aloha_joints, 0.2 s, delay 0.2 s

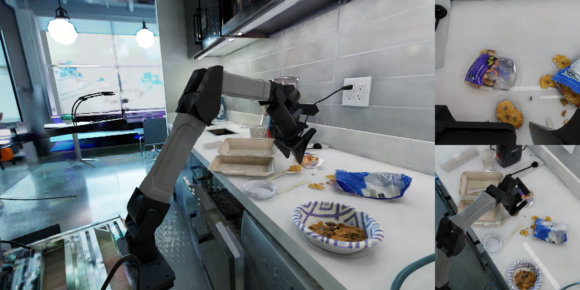R joints 0 125 117 -47 11 16, 527 -21 53, 56 -19 -81, -34 -94 -1, 67. Camera -103 -444 283, 58 78 -23, 80 -60 -4
[0.000, 2.182, 2.034, -0.817, 0.197, 0.285, 0.90]

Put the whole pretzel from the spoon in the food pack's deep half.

[-0.007, 2.263, 2.058, -0.819, 0.191, 0.291, 0.90]
